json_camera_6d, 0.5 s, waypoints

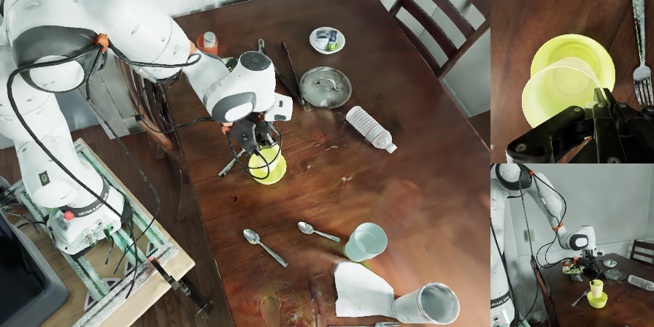R 45 -51 1101, 7 52 85, -63 -64 44, 4. Camera 1088, 0 -44 -90
{"arm": {"position": [0.045, -0.051, 1.101], "rotation": [-0.773, 0.566, -0.286, -0.631, -0.640, 0.439], "gripper": 0.004}}

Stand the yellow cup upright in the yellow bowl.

{"arm": {"position": [0.050, -0.036, 1.137], "rotation": [-0.778, 0.562, -0.280, -0.624, -0.643, 0.444], "gripper": 0.000}}
